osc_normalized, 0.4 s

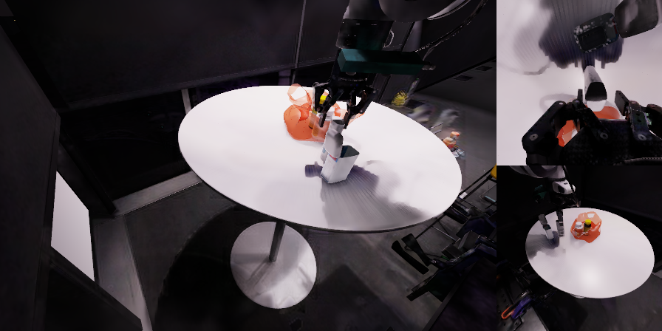R 562 82 106, 1 0 -100, 59 81 0, 55. Camera 294 520 332, 65 -44 -62, -54 -84 3

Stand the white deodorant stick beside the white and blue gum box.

[-0.004, -0.001, 0.307, 0.002, 0.005, -0.001, -0.99]
